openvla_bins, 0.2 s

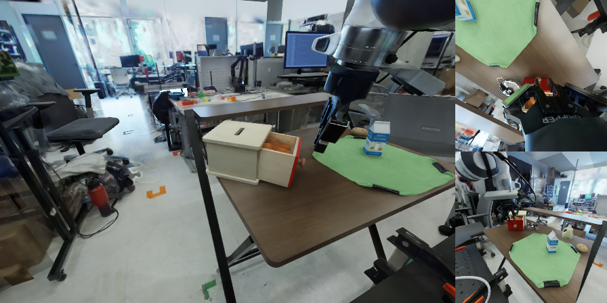R 209 -17 413, -8 80 59, -39 52 -76, 29. Camera 288, -3 -89 -46

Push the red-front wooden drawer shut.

132 144 140 127 129 128 0
